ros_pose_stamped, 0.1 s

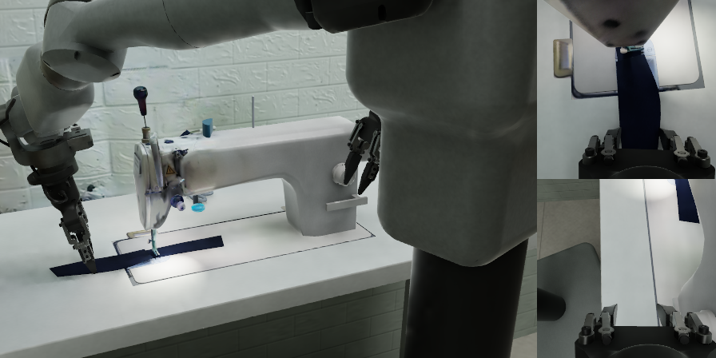R 328 -202 141, 15 35 -93, 92 -39 0, 54. L 614 174 12, -10 -22 -97, -91 42 0, 52. Camera -355 661 561, 68 -64 -35, -69 -72 0
right_pose: {position: {x: 0.3281, y: -0.2022, z: 0.1406}, orientation: {x: -0.817, y: -0.543, z: -0.161, w: 0.106}}
right_gripper: {position: 0.0536}
left_pose: {position: {x: 0.6139, y: 0.1743, z: 0.0117}, orientation: {x: 0.532, y: -0.838, z: 0.067, w: 0.102}}
left_gripper: {position: 0.0522}

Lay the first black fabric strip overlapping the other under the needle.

right_pose: {position: {x: 0.3282, y: -0.2022, z: 0.1406}, orientation: {x: -0.817, y: -0.544, z: -0.160, w: 0.105}}
right_gripper: {position: 0.0541}
left_pose: {position: {x: 0.6122, y: 0.1719, z: 0.0161}, orientation: {x: 0.532, y: -0.838, z: 0.065, w: 0.103}}
left_gripper: {position: 0.0492}
